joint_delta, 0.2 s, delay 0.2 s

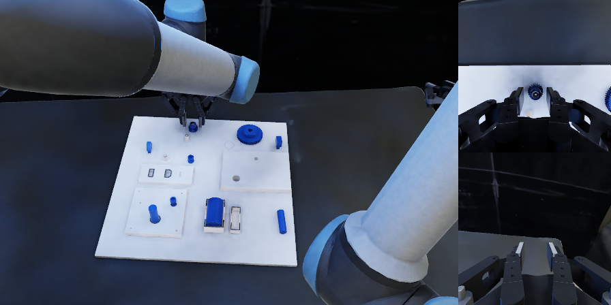R joints -239 -70 140 -209 -43 -39, 512 -493 172, 89 -6 -45, -2 -99 10, 30. L joints -212 -58 98 -130 -90 -23, 601 33 41, 0 0 -100, -16 -99 0, 31. Camera -101 42 717, 65 -9 -75, -12 -99 2

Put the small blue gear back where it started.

R500500500500500500501 L500501500500500500501
